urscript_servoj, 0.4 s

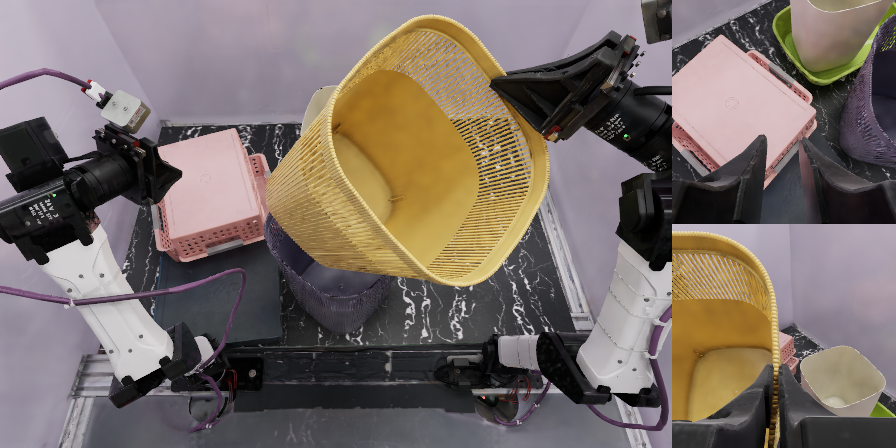R joints -3 75 133 -37 -54 22, 198 -165 632, 58 79 20, 81 -58 -7, 5. L joints 29 75 124 -88 51 35, 233 299 441, 80 -45 -40, -50 -87 -4, 26. Camera -181 25 951, 51 1 -86, -1 -100 -2
servoj([-0.0515, 1.3117, 2.3237, -0.6436, -0.9491, 0.3868]) # right
rq_move(243) # right
servoj([0.5076, 1.3063, 2.1569, -1.5355, 0.8929, 0.6055]) # left
rq_move(184) # left

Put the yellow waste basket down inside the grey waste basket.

servoj([-0.0484, 1.3217, 2.3308, -0.6765, -0.9135, 0.3676]) # right
rq_move(255) # right
servoj([0.5108, 1.3033, 2.1421, -1.5550, 0.9251, 0.6131]) # left
rq_move(182) # left
